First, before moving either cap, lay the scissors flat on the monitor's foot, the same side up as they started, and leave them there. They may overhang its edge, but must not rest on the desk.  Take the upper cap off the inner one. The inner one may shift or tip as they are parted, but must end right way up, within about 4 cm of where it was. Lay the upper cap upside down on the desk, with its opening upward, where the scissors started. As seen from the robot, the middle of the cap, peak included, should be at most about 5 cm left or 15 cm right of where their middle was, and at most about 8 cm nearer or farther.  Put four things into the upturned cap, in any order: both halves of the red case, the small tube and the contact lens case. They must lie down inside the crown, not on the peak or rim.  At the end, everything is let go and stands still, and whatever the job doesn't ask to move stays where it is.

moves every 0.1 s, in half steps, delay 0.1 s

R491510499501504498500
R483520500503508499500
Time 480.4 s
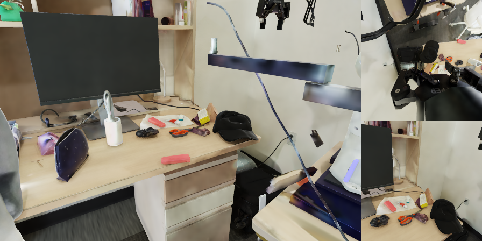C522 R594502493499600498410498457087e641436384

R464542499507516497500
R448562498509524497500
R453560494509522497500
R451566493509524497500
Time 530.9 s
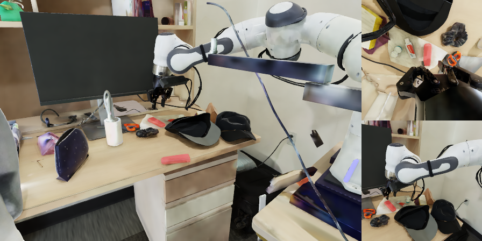C522 R475590518486598517424500435050e593504460

R525576485490500490500
R527576485490500490500
R529576483490500490500
R522566486493500493500
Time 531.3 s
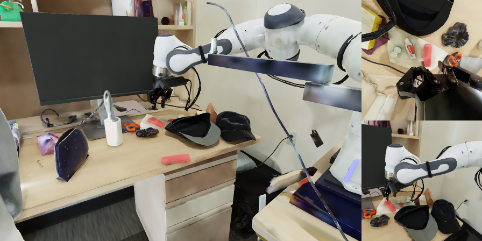C522 R476592518487598515425501434050e592506460

R512546489495500497500
R505522496
hold
R498488503
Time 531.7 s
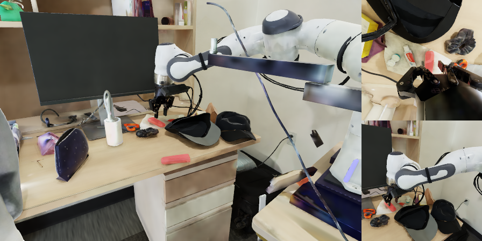C522 R479601516490599511424500435050e592510460

R498486503
R497488501
R499490502
R502492501
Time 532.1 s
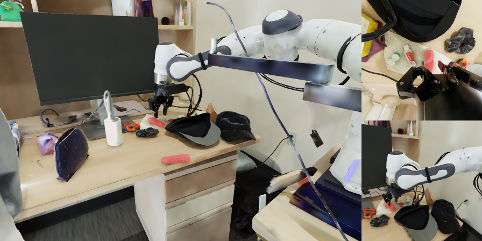C522 R478600516490599512424500434050e591510460

R503496499
R503498499
R504500498
R504502498
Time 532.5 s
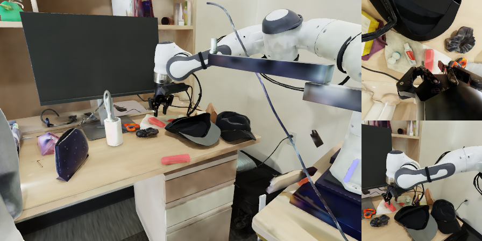C522 R478600517490599513425500434050e591510460

R503502495
R502508497502502501500
R503514499503502502500
R502528501505504506500
R501542503509506508500
R499554504509506511500
R499562502508506513500
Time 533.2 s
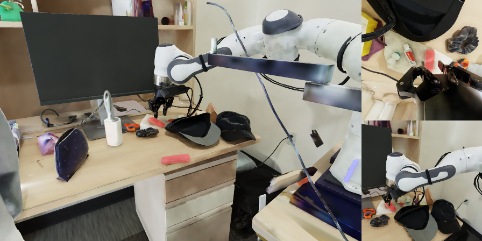C522 R478602517489598516424502435050e592510460

R497558501505504511500
R497552498502502508500
R494540498500502507500
R491530499500502507500
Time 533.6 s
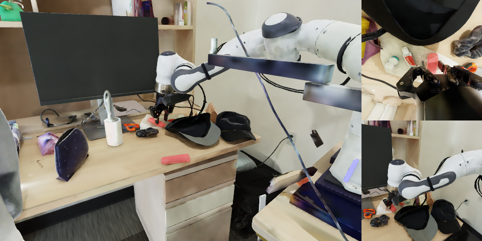C522 R479609517488597519424503435050e593512461

R488522499500502507500
R488516499500502507500
R488514499500504507500
R490512500500504507500
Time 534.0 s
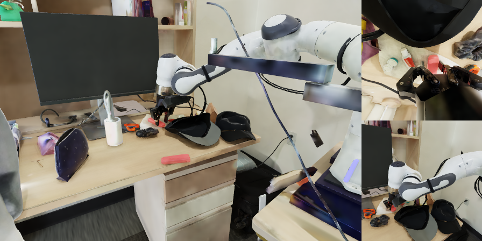C522 R479611517488597520424503435050e593513461

R490512500498502506460
R490512500498502506460
R491512499498502506460
R493510500499502504463
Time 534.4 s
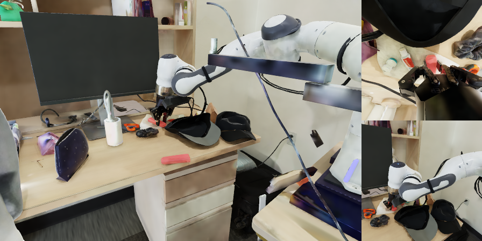C522 R479611517486597520423502436036e593513461

R496510499498502503464
R498510499499500502464
R498510499499500502464
R500508500
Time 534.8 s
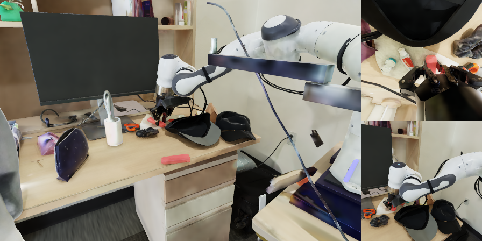C522 R478611517485597520423501436035e593513461

R500508500
R501508498
R501508498
R501502498
R501496498
R502476497
R506458495
R515430489
R525402481498502499490e538412509
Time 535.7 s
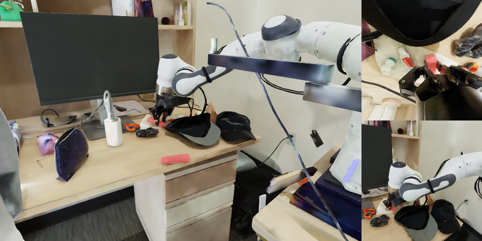C522 R478611517484597519423500436035e594513462

R540388474e549392510
R552382470
R553400469502502494490
R550420469500502493490
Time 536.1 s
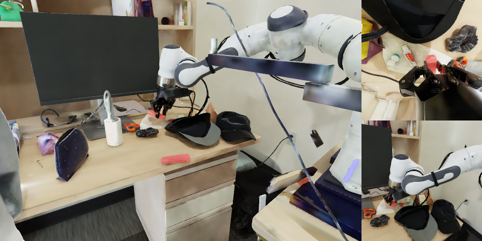C522 R479600516482596519422498437035e598505463

R544446472500502493490
R533462477500500493490
R524470480500500493490
R519470484
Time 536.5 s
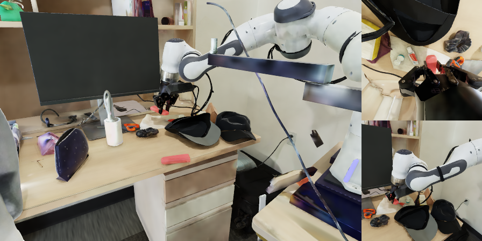C522 R483595514483597519421498438035e602499464

R516470487
R516468491
R515470493
R513476495
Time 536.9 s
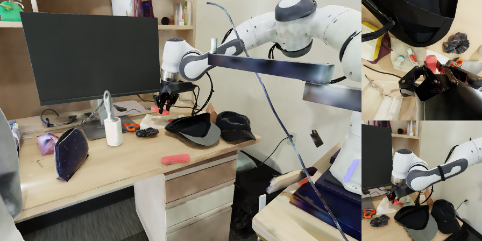C522 R483594513483597519422499438035e603497463

R511486495
R507496497
hold
R497506501
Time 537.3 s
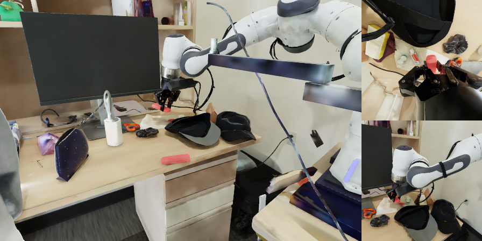C522 R485590512486597520421501438035e603494463

R496506502
R494504501
R494504501
R494504501
R494504501
R494504501
R494504501
R494504501
R493502503
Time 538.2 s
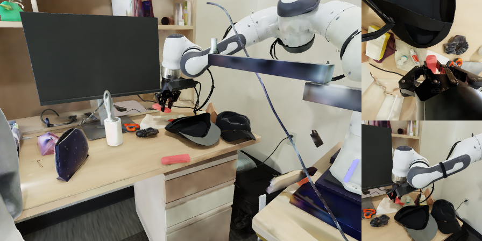C522 R486591512486597520421501438035e603494463

R493500503
R494498505
R495498504
R496498502
